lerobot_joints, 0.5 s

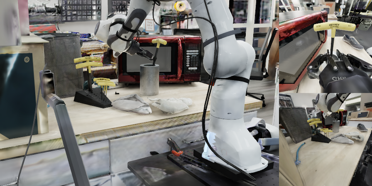R joints 24 28 -13 -98 -55 99 -56, 636 -84 190, 0 -88 -47, -100 1 0, 36. Camera -737 744 415, 85 -47 -25, -48 -88 0
{"j1.pos": 23.6, "j2.pos": 28.4, "j3.pos": -13.2, "j4.pos": -97.6, "j5.pos": -54.8, "j6.pos": 99.5, "j7.pos": -56.4, "grip.pos": 41}

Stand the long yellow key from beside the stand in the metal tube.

{"j1.pos": 27.1, "j2.pos": 28.1, "j3.pos": -11.6, "j4.pos": -92.7, "j5.pos": -52.6, "j6.pos": 92.5, "j7.pos": -58.4, "grip.pos": 41}
